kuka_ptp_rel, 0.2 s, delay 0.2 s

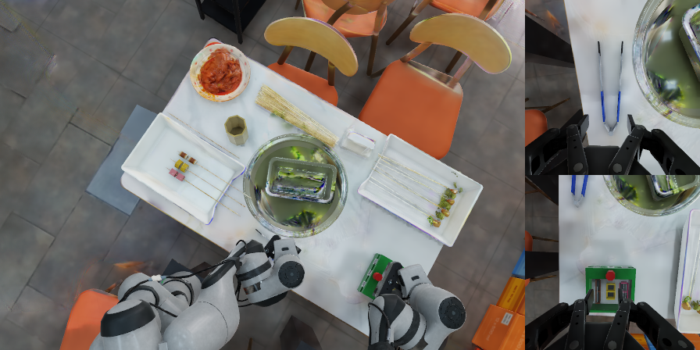R joints 8 -19 -13 -149 0 130 -98, 410 -295 214, 0 9 -100, 100 6 0, 44. L joints -8 -10 -37 -158 -12 150 -117, 287 24 103, 0 1 -100, 99 -11 0, 66. Camera 352 144 1475, 12 8 -99, 52 -85 0

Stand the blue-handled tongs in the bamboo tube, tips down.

R: GRIP(43.9)
L: PTP_REL {A1 0.02, A2 0.29, A3 0.10, A4 -0.01, A5 0.22, A6 0.21, A7 -0.10}
L: GRIP(65.9)
